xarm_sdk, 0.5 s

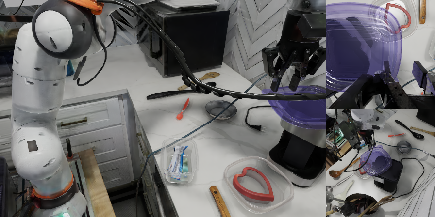R 569 -266 325, -1 0 -100, -92 40 0, 39. Camera 118 -554 592, 35 74 -58, 90 -44 -2
arm.set_servo_cartesian([569.4, -265.8, 325.3, 179.7, -0.1, -113.3])
arm.set_gripper_position(384)

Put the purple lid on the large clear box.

arm.set_servo_cartesian([568.3, -267.8, 298.8, 180.6, 1.1, -114.5])
arm.set_gripper_position(387)
